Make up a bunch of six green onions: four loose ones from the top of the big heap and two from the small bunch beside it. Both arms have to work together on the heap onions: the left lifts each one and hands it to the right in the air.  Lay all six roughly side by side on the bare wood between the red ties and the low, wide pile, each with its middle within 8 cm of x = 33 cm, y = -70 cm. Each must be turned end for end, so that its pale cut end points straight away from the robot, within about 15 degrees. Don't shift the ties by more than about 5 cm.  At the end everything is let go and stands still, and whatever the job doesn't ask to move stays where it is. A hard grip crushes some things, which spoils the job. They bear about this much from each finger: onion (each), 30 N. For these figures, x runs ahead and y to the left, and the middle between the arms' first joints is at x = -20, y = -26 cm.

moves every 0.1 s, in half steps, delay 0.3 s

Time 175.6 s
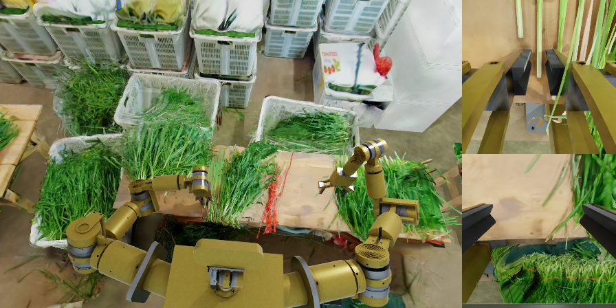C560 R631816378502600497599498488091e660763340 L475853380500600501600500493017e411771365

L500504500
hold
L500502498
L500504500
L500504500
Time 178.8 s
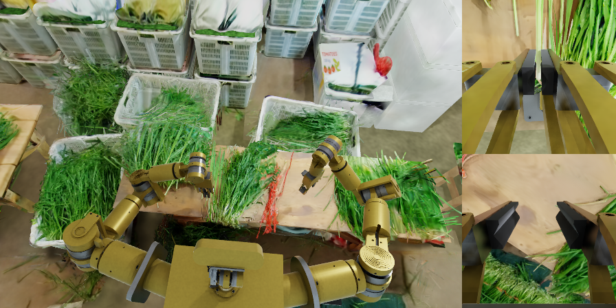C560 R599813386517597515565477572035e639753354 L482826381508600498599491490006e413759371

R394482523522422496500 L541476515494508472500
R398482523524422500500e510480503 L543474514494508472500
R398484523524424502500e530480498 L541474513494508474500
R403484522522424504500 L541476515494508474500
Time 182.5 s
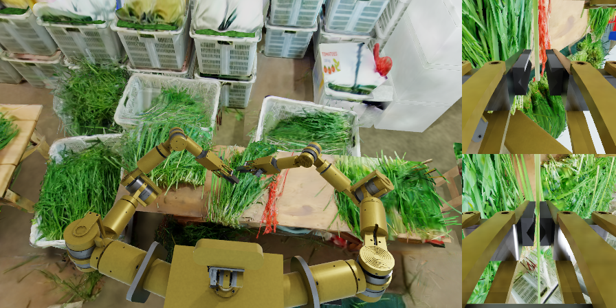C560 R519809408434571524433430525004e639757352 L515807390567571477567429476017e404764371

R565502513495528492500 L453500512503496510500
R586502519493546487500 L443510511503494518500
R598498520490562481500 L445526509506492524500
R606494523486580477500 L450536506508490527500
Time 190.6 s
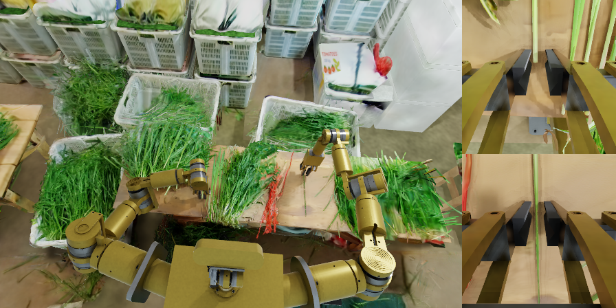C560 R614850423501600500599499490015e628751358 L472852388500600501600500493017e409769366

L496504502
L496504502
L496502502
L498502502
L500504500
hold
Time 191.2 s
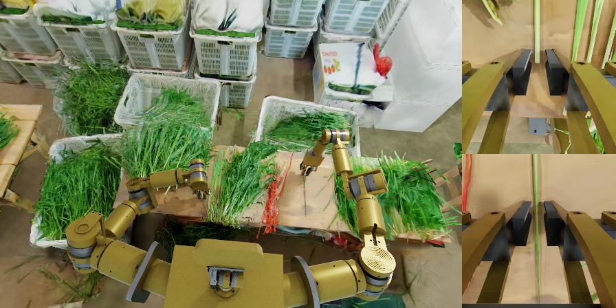C560 R614850423501600500599499490015e628751358 L471852388500600501600500494017e409769366

L500504500
hold
L498502500
L498504500
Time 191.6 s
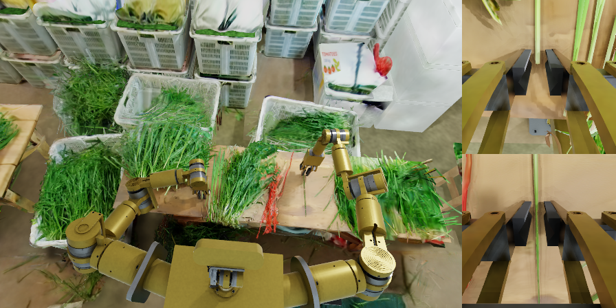C560 R614850423501600500599499490015e628751358 L471853388500600501600500494017e409769366

hold
L500504500
hold
L500504500
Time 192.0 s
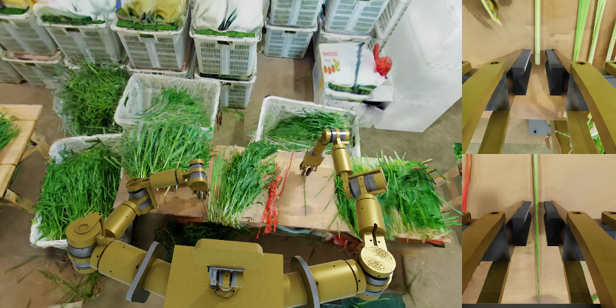C560 R614850423501600500599499490015e628751358 L471853388500600501600500494017e409770366

hold
L500504500
hold
L500502500
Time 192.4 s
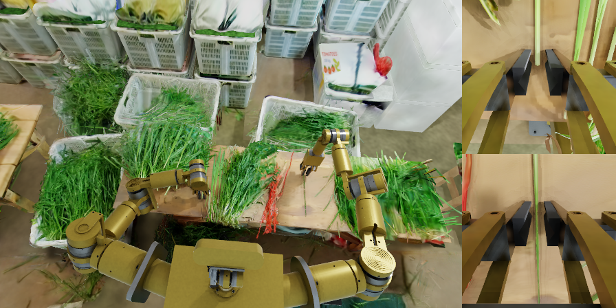C560 R614850423501600500599499490015e628751358 L471854388500600501600500494017e409770366

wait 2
L500498500
L500496500
hold
L500498500500500500489
L500500498500500500489
L500500498500500500495
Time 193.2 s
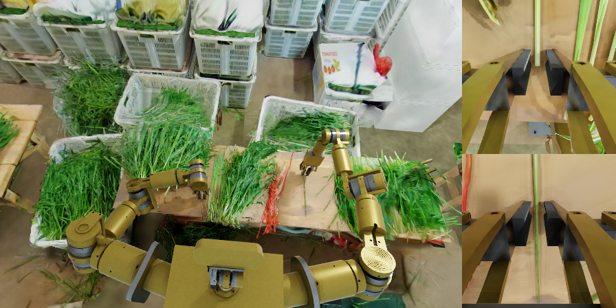C560 R614850423501600500599499490015e628751358 L471854389500600501600500494017e409770366

hold
hold
hold
R500490500 L500492500
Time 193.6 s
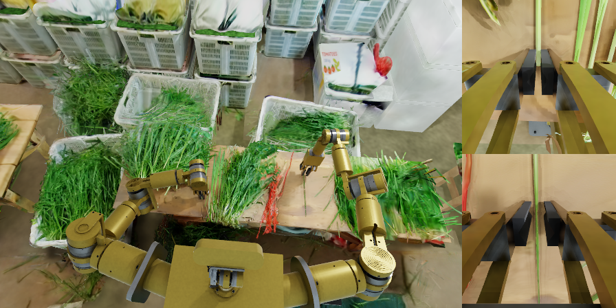C560 R614850423501600500599499490015e628750358 L471854388500600501600500494005e409770366

R500480500 L500482500
R498450500500496500500 L500456500
R496424500500494500500 L502430502
R480408502502478498500 L506420505
R466402497502462496500 L506416505
R443406493503444490516 L516422505502502496500
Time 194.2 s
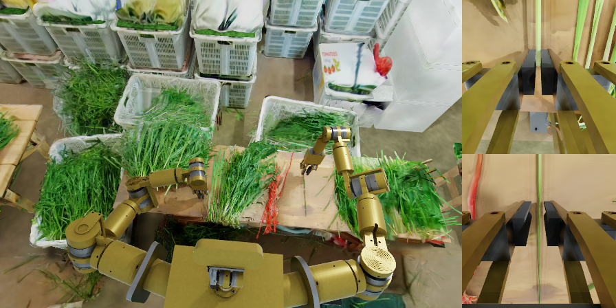C560 R613841422500600499600499492015e629748358 L470846388499600500600501494005e409766368

R425414488507430485516 L529428506499502492500
R411440487511422483510 L539448505497504486500
R408464485512416481500 L547464506499506482500
R402474480516416481500 L547472504496508478500
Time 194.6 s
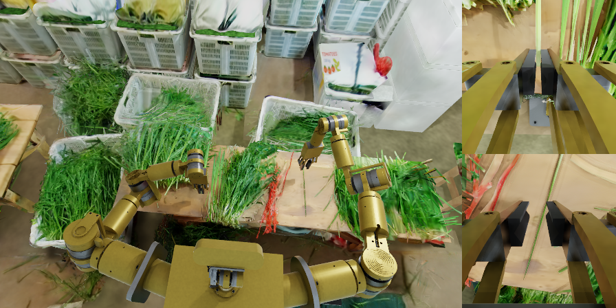C560 R603822420508600502594492532028e626743360 L473830388502600499600498493005e411760371

R404476480521416482500 L548474504496510474500
R406478480521414486500 L547476504496508472500
R406478480523418490500 L546476502494508472500
R408478478526418494500 L547476504494508474500
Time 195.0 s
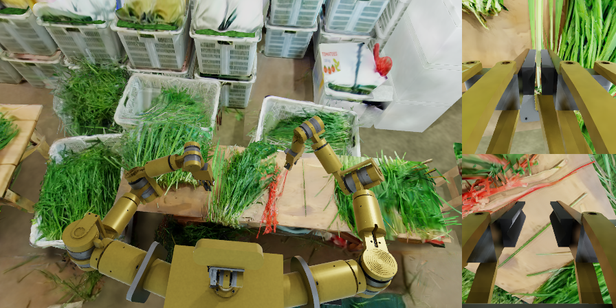C560 R583814416515596522554474580029e622743360 L484823389518598496597482487005e410758372

R410478477526416498500 L547476504494508474500
R412478477524418502500e549522488 L546476502494508472500
R414476477525420506500e559522483 L546476502494508472500
R414480477523422510500 L546476502492508475500
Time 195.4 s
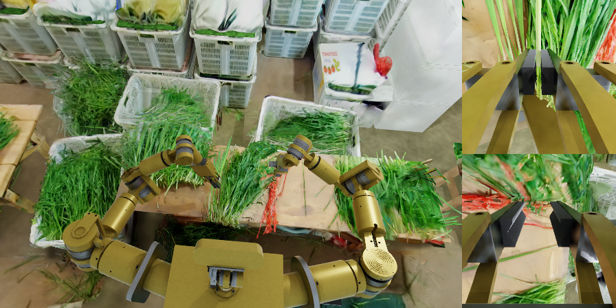C560 R561809412497590544495456590029e627746358 L495817389538592491590461481005e406760372

R418480477521420512500 L548476504492508473500
R426482478515424515500 L546476502494508474500
R436486483511430515500 L544480500494508476500
R449490488507446513500 L536482501496506480500
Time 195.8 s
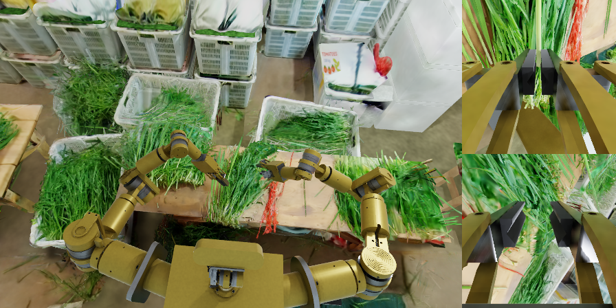C560 R539804406460579546447439559029e639750355 L506811390555581483578442477005e404762372

R463494493503462510500 L526486502497502486500
R479500494500476506500 L516494501497502492500
R492500501498492502500 L508498499
hold
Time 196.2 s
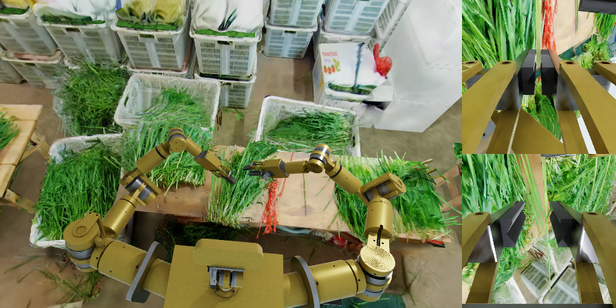C560 R527801402436572527433430526029e646753351 L514807391566572478568431476005e404764371

hold
hold
hold
R496504504
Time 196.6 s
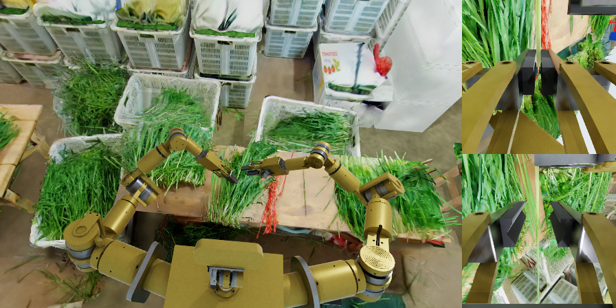C560 R525801402434571524433430525029e645754351 L515807391566571477567430476005e405764370

R495510508
R490518521
R484526529
R481530532
R480530530
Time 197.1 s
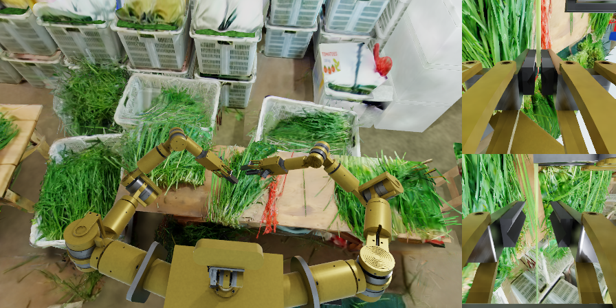C560 R524802405434571524433430524029e643755351 L515807391566571477567430476005e405764370

R486522519
R491514511
R497506506500500502476
R500500502500500500476
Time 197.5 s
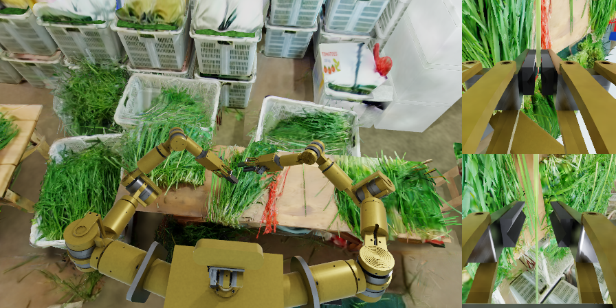C560 R521808411434571524433430524029e639757352 L515807391566571477567430476005e405764370

R502502500500500500486
R498500500
hold
hold
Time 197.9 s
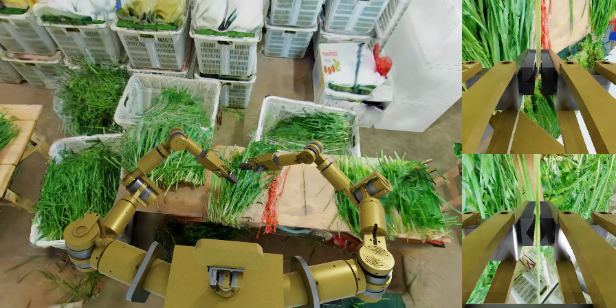C560 R520809412434571524433429524005e638758352 L515807391567571477567430476005e405764370

hold
L500500500500500500515
L500498500500500500515
R502500500 L494494500500500500510
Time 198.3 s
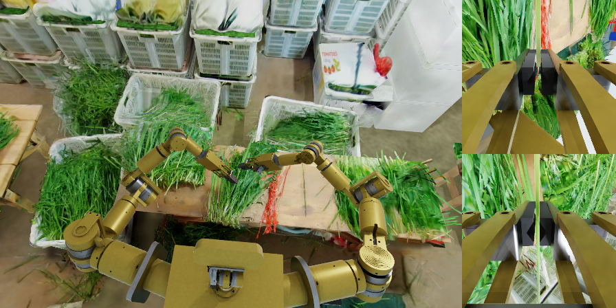C560 R520809412434571524433429524004e638758352 L515807391566571477567430476005e405764370

R504500500 L490490503
R520500502498504498500 L477484510
R537500505498508496500 L461478517500500502500
R565500511497528492500 L442478529503498510500
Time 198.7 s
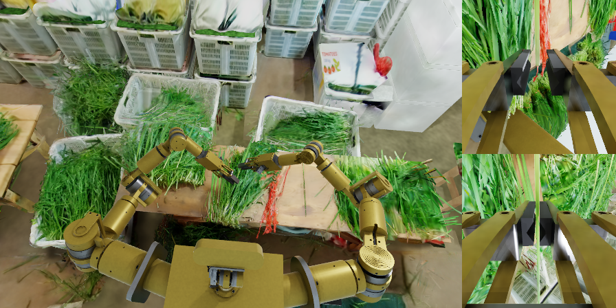C560 R520809412434571524434429524004e639758352 L514807390567571477567429476019e404763371

R587502513495546486500 L429480536505496518500
R603500514490562481500 L423488538508496523500
R610494515484580479500 L421498539510496527500
R606488515480582480500 L423500540510494529500
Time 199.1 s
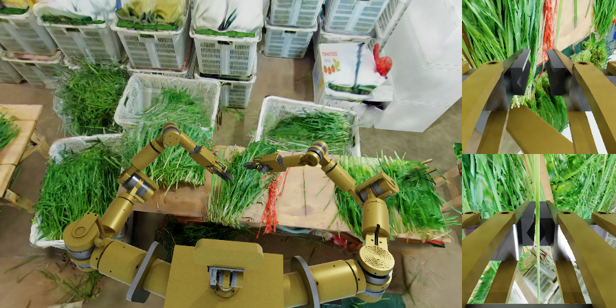C560 R533809414444575534437434542004e642754352 L502803395562576478572435476019e401759373

R599490512477582484500 L425502538511494531500
R595498512475584490500 L425502538511494531500
R597508510471586494500 L425500538509494531500
R597526510470586502500 L425500536509496531500
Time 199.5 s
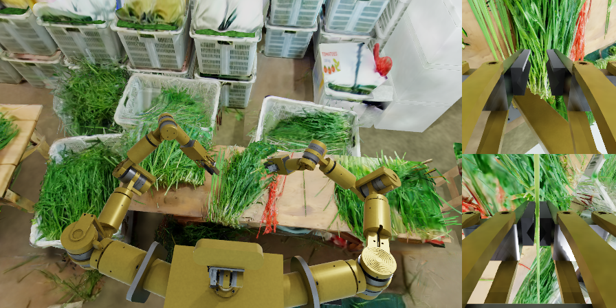C560 R559810417484588544471453584004e637746356 L485803402544589486585454474019e400750376

R599538510470588506500e468504505 L427500536511496531500
R605552509471590510500e484510501 L425502536510494529500
R601562506471588516500 L425502536508496529500
R607564507478588520500 L425504536508496525500
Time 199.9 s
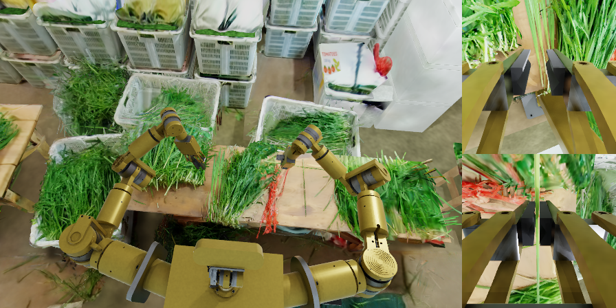C560 R583815420509596525533473590004e628743359 L468804410521597493594478476019e402742378

R605562507484592519507 L427502536508496519500
R599564506489590515500 L428508532503498512500
R589564503493586511500 L432514530
R560562501496570504500 L448526522
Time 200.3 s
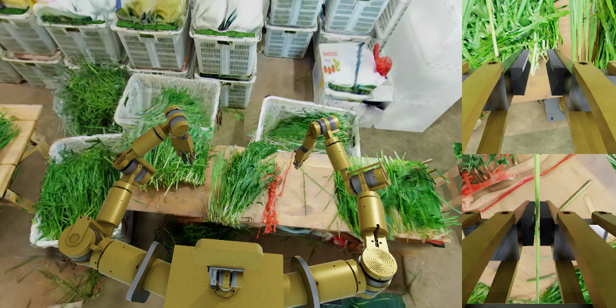C560 R604828422504600503586495551004e629745359 L452805417503600499597497478019e402738379

R538560499498554502500 L463534515
R516548499500530500500 L479538508
R506536498500512500500 L490538501
R502522496 L498526498
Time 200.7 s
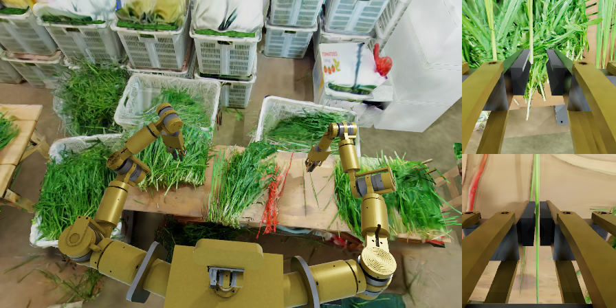C560 R617840423500600501600500498004e634747357 L441810423501600500598499478019e397739379

R500510498 L498516498
R500504500 L498508500
hold
hold
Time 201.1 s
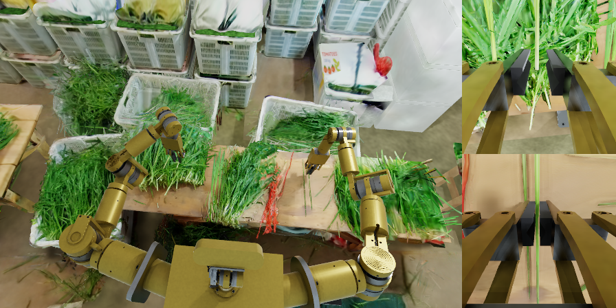C560 R619845423500600500600500492004e634750357 L440815423501600500598499478019e396742378

hold
R500506500 L500506502
R500512500 L500512504
R500516498 L500514504502502502500
R500516498498500498500 L500514504
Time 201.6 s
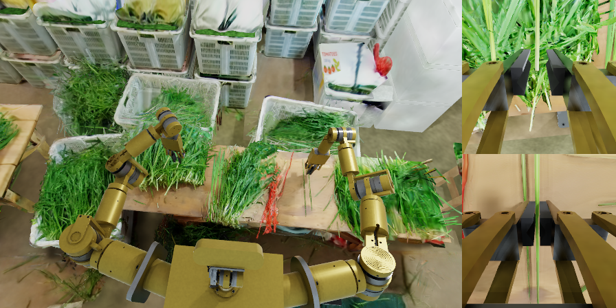C560 R619846423500600501600500491004e634750357 L440816423501600500598499478019e396743378

R500514500e486496505 L500514502
R498512500 L500514500
R498508500 L500512500
L500508500
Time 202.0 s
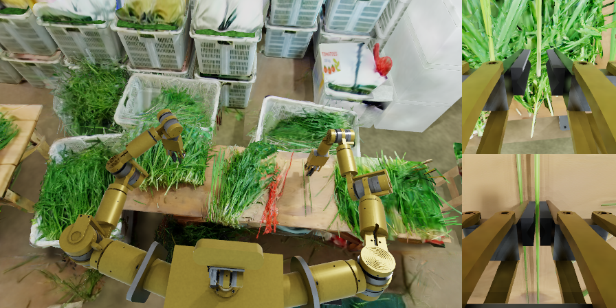C560 R619850423501600499600499491004e632751357 L440819424500600501597500478019e396744378

L500506500
L500506498
L500506498
L500506500
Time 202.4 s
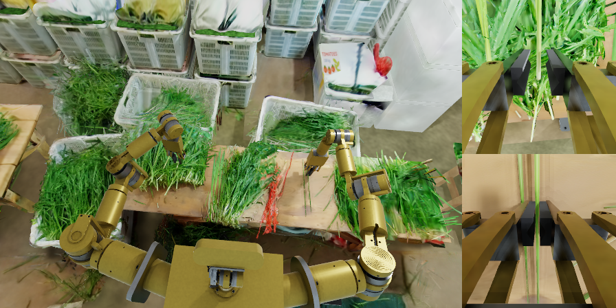C560 R619850423500600500600500491004e631751357 L440821424500600501597500478019e396745378

L500506500
L500506500
L500506500
L500504500
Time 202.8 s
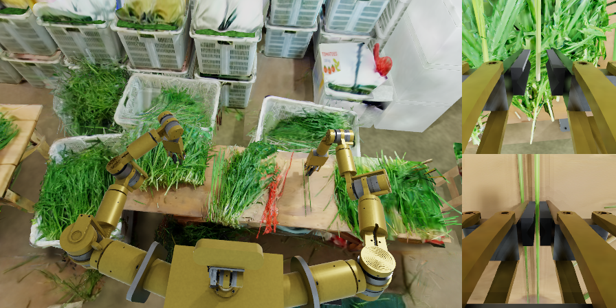C560 R619850423500600500600500491004e631751357 L440822424500600501597500477019e396746378

L500506498
L500506500
R500498500500502500514 L498504500498500500487
R500500500500500500511 L500500500500500500487
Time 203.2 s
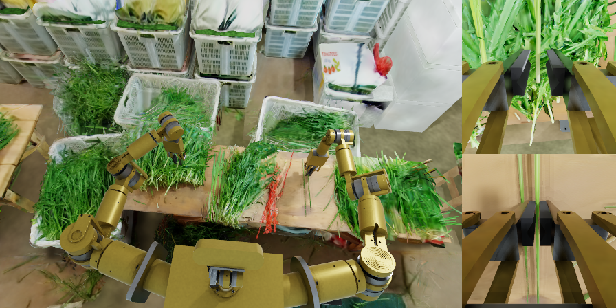C560 R619850423500600500600500491004e631751357 L440823424500600501597500478019e396746377

R500500500500500500507 L500500500500500500494
hold
hold
hold
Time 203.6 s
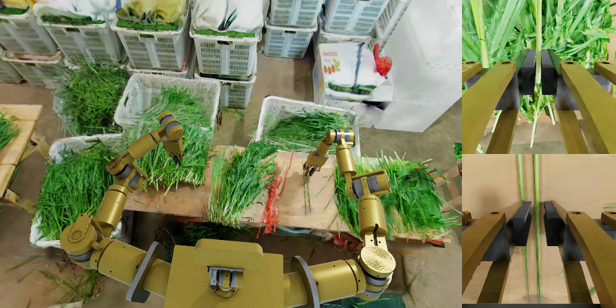C560 R619850423500600500600500491014e631751357 L440823425500600501597500478005e396747377

R500490500 L500492500
R500480500 L500484500
R498450500500496500500 L500464500
R494422500500494500500 L502446502
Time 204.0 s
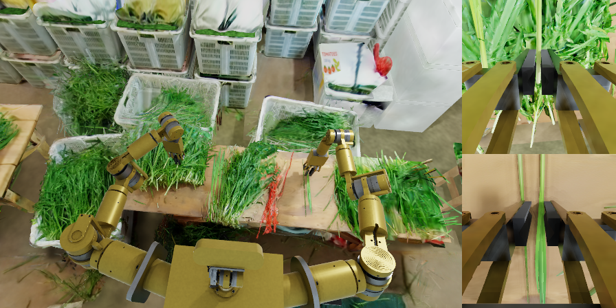C560 R619850422500600499600499491014e632750357 L440823424500600500597500478005e396746378

R478408502502478498500 L506436501
R464402497502462496500 L508434499
R441408491503444490516 L526442494500500496500
R421414490507430485516 L541452487500500494500
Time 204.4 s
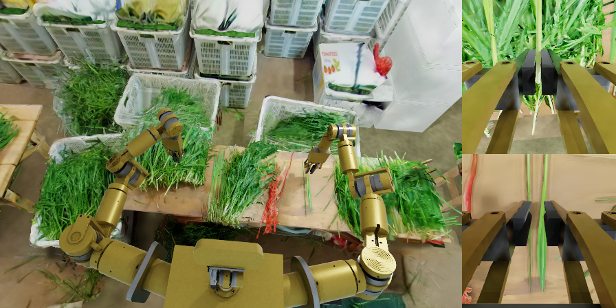C560 R617836421501600498600499499014e632746358 L440814424499600500597501478005e397741378

R407440488511422483511 L562474477499502488500
R401462486514416481500 L576494468497504482500
R402474480516416481500 L581502461492504479500
R400476480519418482500 L585506459492504475500
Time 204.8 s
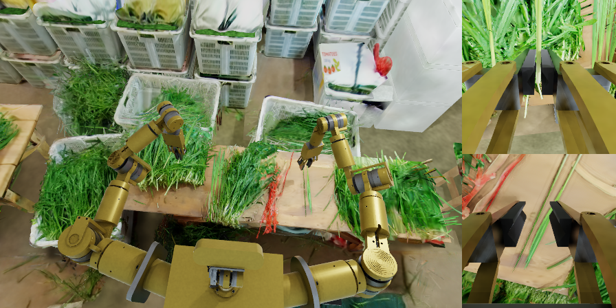C560 R602819419510599506588488547029e628742359 L448804421504600499597496478005e400737379

R400476480523416486500 L585506461492504473500
R400476480523416490500 L583506459492506473500
R402478478524418494500 L583506459492504475500
R404476478526418498500e529520492 L583508459492504475500
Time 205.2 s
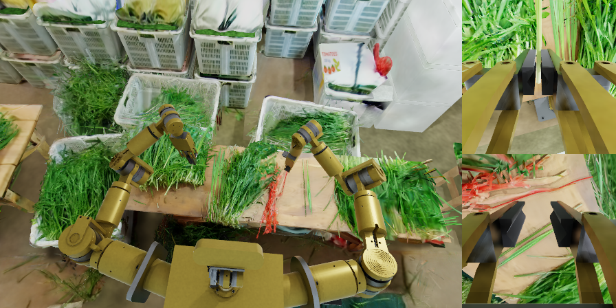C560 R579813415513595528540469587030e625744359 L467805413523597494594476475005e400741378

R406476478526418502500e545522486 L585506457492504473500
R406480476525420506500 L585506457490504473500
R410478479523420510500 L583508457490506475500
R412480479519420512500 L583508457492504475500
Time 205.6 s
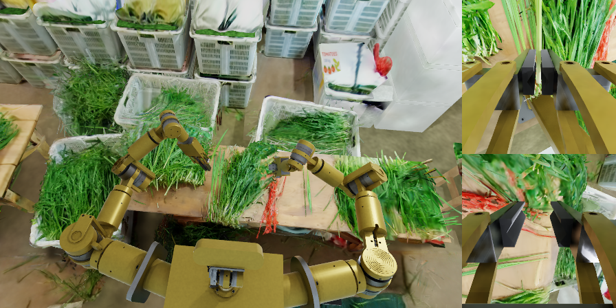C560 R557807411489587547481452585030e631747357 L485805405542590488586456474005e400749377

R424484480515426515500 L581508459492504475500
R426484482511430517500 L577508460492504477500
R445490487507446513500 L561506465493504483500
R461494491501460510500 L548506474495504486500
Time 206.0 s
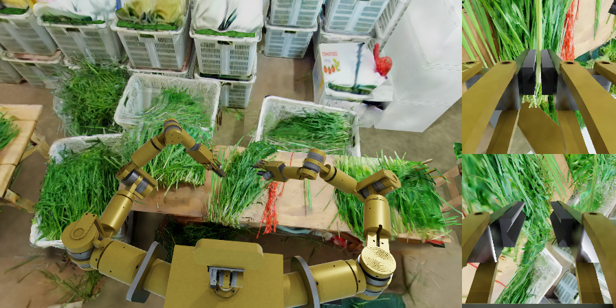C560 R535802404451577541441436549030e642750353 L504806396559579481575439474005e402757374

R477500494499476506500 L529504486497500492500
R490500501498494504500 L511504491
R496502498 L504500496
hold
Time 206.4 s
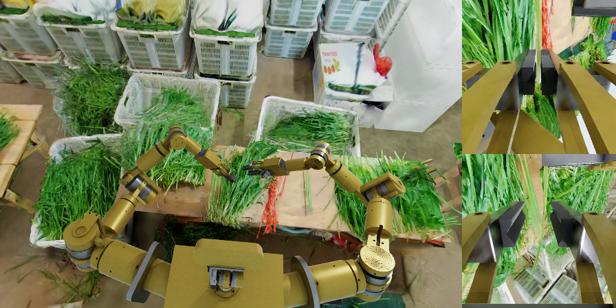C560 R526800403434571525434430526030e646753351 L514807391566571477567430475005e404763371

hold
hold
R498504502
R494508504
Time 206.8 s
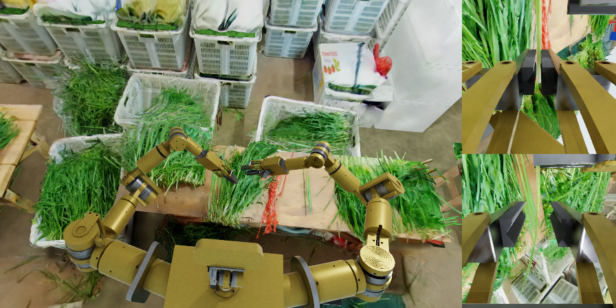C560 R525800402434571524434429525030e645754351 L515807391566571477567430476005e405763371

R485516509
R479524514
R475528512
R477530512
R483520507
